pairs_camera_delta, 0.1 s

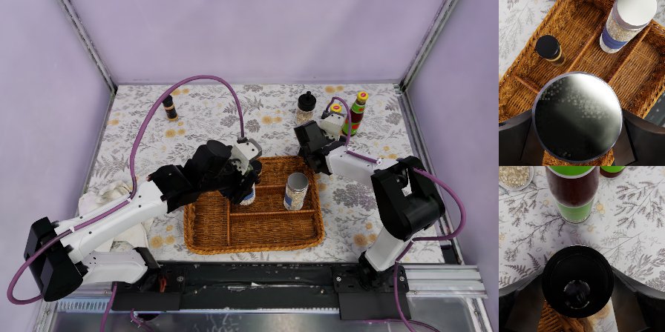R 230 -44 1032, 35 -29 89, 91 34 -25, 66. L -17 42 856, 63 -9 77, 62 67 -42, 59. Camera 953, -2 -51 -86

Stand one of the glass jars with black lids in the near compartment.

R: position x=-1 y=-17 z=-26 rotation rx=+0.7 ry=-0.3 rz=+0.2 grip=-42 | L: position x=+1 y=+0 z=+0 rotation rx=+0.2 ry=-0.5 rz=-0.7 grip=-41
